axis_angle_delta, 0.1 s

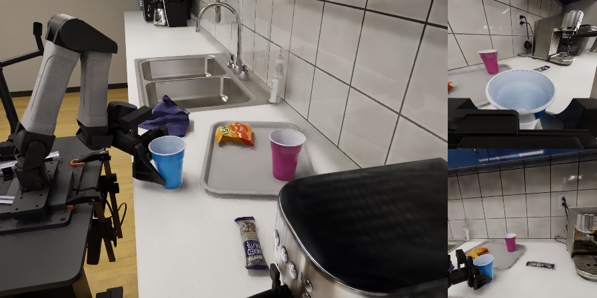R 317 -11 30, 73 -66 -16, -67 -74 -1, 73. Camera 269 -740 524, 22 84 -50, 97 -26 0

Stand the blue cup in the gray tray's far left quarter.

position: 0.2 0.4 -0.2; rotation: 0.47 -0.13 0.87 1.9; gripper: 7.4
